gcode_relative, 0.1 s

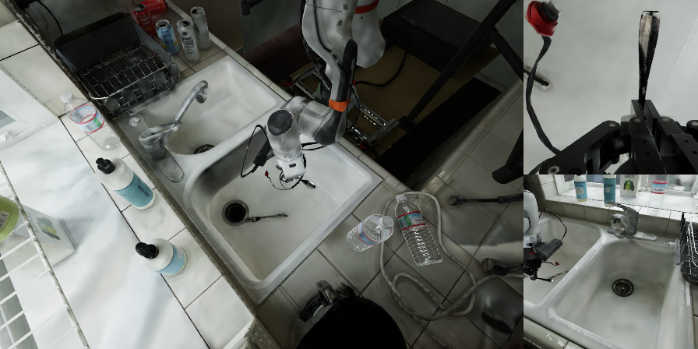R 377 186 -104, -20 11 -97, -94 -31 16, 7. Camera 737 434 723, -28 -36 -89, -78 62 0

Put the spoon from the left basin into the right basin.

G91 G1 X-0.4 Y0.1 Z-0.3 A0.0 B0.0 C0.0 S0.2
